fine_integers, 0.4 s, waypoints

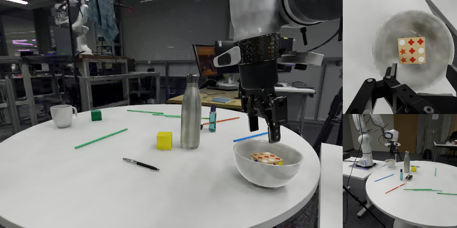R 285 124 127, -13 -13 -98, -70 71 0, 76. Camera 196 605 285, 57 -78 -24, -81 -59 0
28475,12440,12725,11198,-27458,1022,7610

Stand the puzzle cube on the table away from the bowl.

27418,10187,5043,12283,-26860,1180,7421
